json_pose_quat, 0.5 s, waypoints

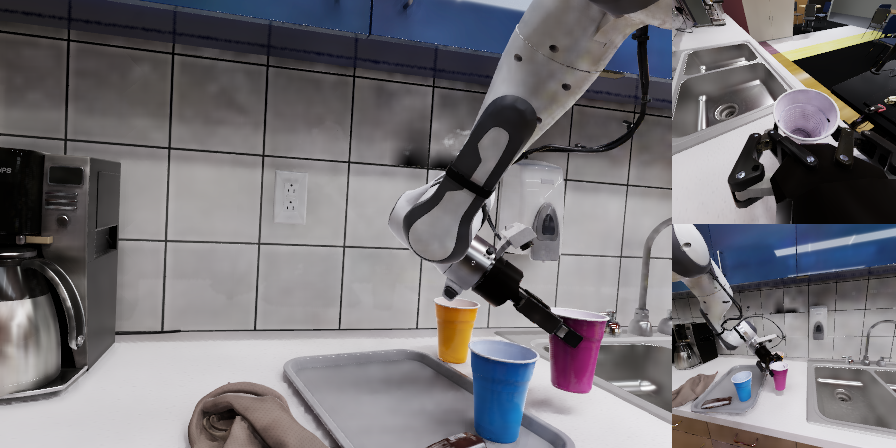R 529 -136 122, -40 -75 -53, -88 47 1, 82. Camera -78 425 316, 96 -26 -5, -25 -97 6
{"arm": {"position": [0.529, -0.136, 0.122], "rotation": [0.415, 0.452, -0.749, 0.247], "gripper": 0.082}}

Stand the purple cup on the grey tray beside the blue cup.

{"arm": {"position": [0.593, 0.036, 0.132], "rotation": [0.373, 0.557, -0.674, 0.309], "gripper": 0.081}}
